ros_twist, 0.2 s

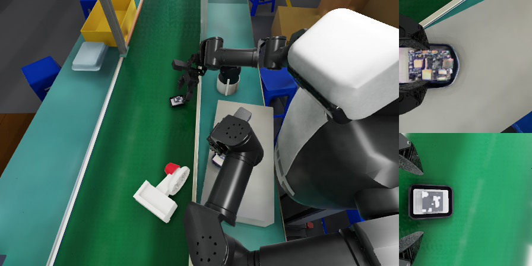R 448 -524 39, 47 16 -87, 32 -95 0, 92. L 217 -118 158, -16 -20 -97, -78 62 0, 49. Camera 311 245 922, 2 -52 -85, -100 -3 0

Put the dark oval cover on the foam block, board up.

right_twist: {linear: {x: 0.065, y: 0.021, z: -0.133}, angular: {x: -0.04, y: -0.03, z: 0.00}}
right_gripper: {position: 0.092}
left_twist: {linear: {x: 0.000, y: 0.000, z: 0.000}, angular: {x: 0.00, y: 0.00, z: 0.00}}
left_gripper: {position: 0.090}
